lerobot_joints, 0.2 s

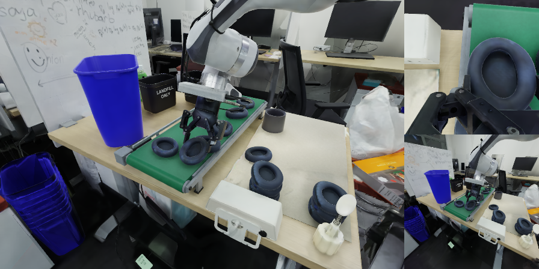R joints 23 40 -14 -93 44 116 45, 619 229 107, -21 46 -86, 87 49 4, 76. Camera 180 481 465, 72 -45 -53, -53 -85 0
{"j1.pos": 22.8, "j2.pos": 40.3, "j3.pos": -14.3, "j4.pos": -92.5, "j5.pos": 43.5, "j6.pos": 115.6, "j7.pos": 45.0, "grip.pos": 86}

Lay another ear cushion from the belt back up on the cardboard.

{"j1.pos": 23.4, "j2.pos": 36.5, "j3.pos": -15.2, "j4.pos": -94.9, "j5.pos": 42.4, "j6.pos": 115.8, "j7.pos": 45.2, "grip.pos": 62}
